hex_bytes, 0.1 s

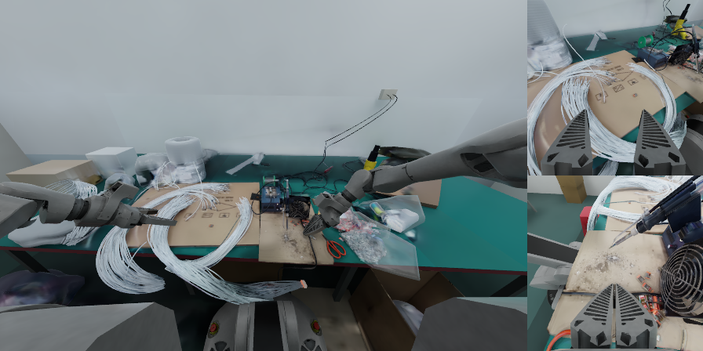R 206 558 482, -57 82 -4, -7 0 100, 1. L -403 442 455, 35 71 62, 88 0 -48, 119. Base. Camera 586, 1 47 88, 100 -1 0

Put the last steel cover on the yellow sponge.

80B7F97EC800800800FFF80080080080080080001A800800800
